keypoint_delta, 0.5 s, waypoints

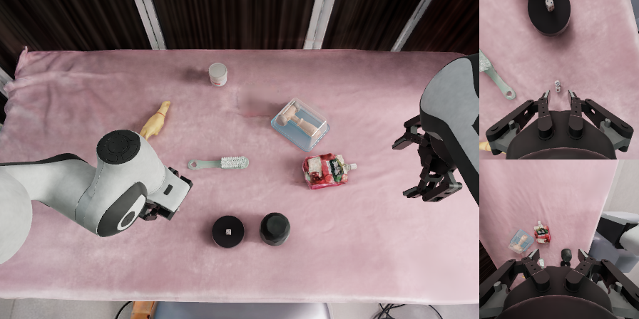R 289 592 227, -26 97 -1, 4 0 -100, 85. L -202 825 232, 2 100 -1, -49 0 -87, 40. Camera 862, -2 92 39, 100 2 0

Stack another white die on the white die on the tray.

R500500500500500504500500495 L501513501499500505493500498
